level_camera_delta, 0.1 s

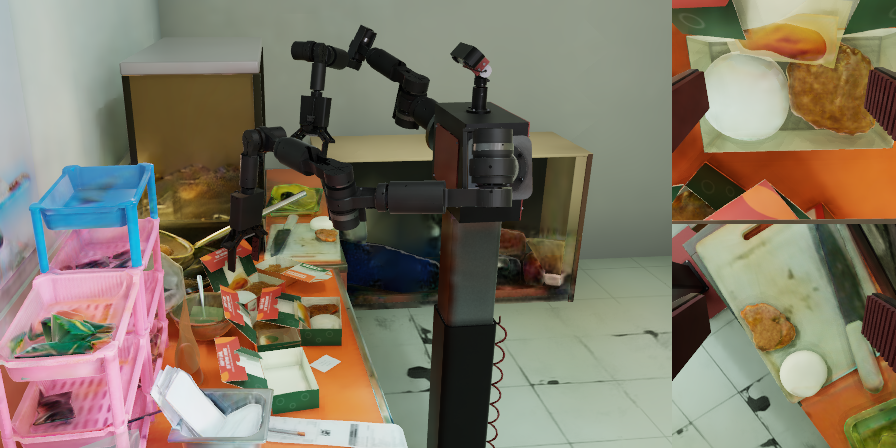R -84 570 2134, -9 98 -19, -88 0 47, 83. L -255 745 1703, -11 99 5, 58 2 81, 86. Camera 859, 0 34 94, 100 0 0

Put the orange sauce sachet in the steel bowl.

R500500500500500500502 L498513501500501500499
